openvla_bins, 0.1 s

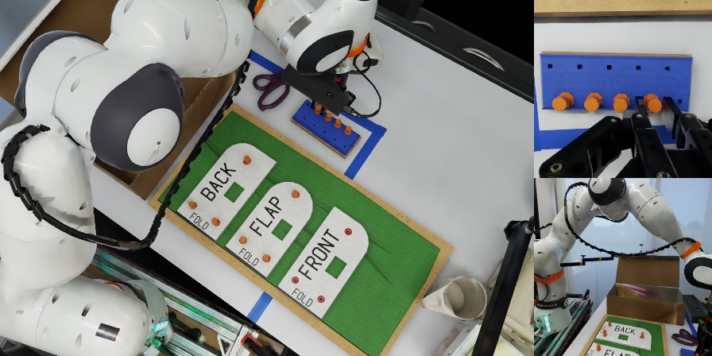R 119 -161 1084, -8 43 90, -79 -57 21, 22. Camera 1051, -5 -28 -96

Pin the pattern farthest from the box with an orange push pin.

128 128 128 128 128 128 0
